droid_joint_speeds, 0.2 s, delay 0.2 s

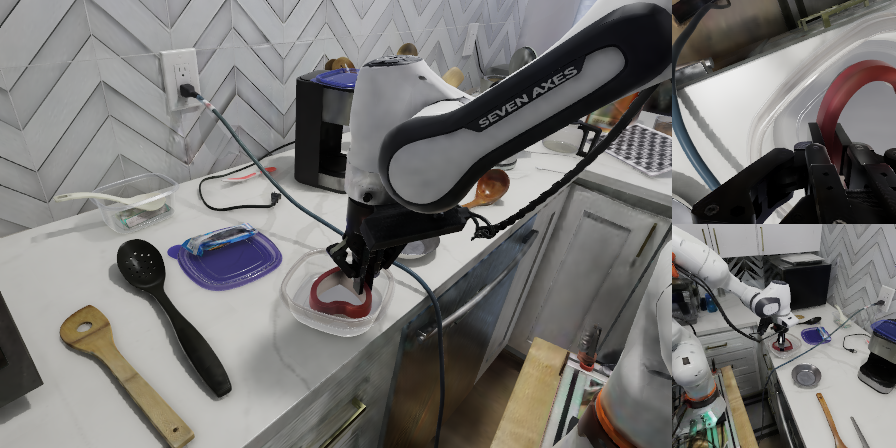R joints 6 -20 1 -152 0 134 35, 401 49 40, 1 0 -100, 48 88 0, 12. Camera 152 509 476, 47 -70 -53, -80 -59 6

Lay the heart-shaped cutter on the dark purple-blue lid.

[0.01, -0.21, -0.02, 0.15, 0.02, -0.35, -0.02, 1.00]
